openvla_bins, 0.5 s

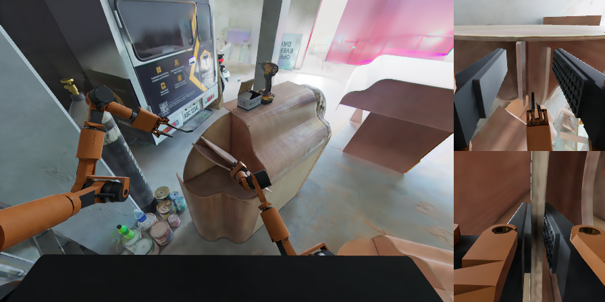R 48 80 907, -7 -15 99, -63 78 7, 8. L -281 -100 798, 55 23 80, 57 -81 -16, 41. Base. Camera 737, 1 -74 -68

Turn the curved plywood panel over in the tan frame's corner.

128 130 135 131 127 128 0 128 128 128 128 128 128 144 128 128 128
